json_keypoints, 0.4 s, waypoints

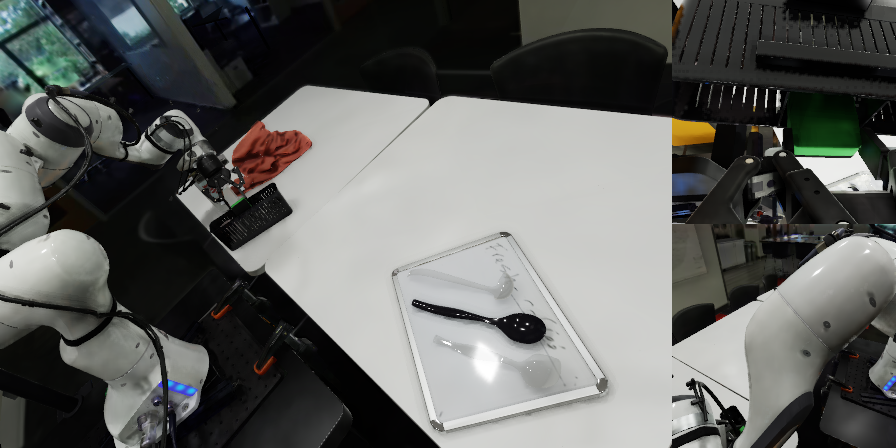R 397 416 130, -15 -60 -79, 97 -24 1, 54. Camera 222 -619 684, 30 71 -64, 66 -64 -40
{"arm": {"points": [414.3, 488.3, 224.3, 360.8, 425.2, 129.7, 432.9, 407.3, 130.1]}}

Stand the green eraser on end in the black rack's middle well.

{"arm": {"points": [419.0, 493.3, 218.9, 387.2, 425.6, 123.5, 420.6, 418.5, 123.6]}}
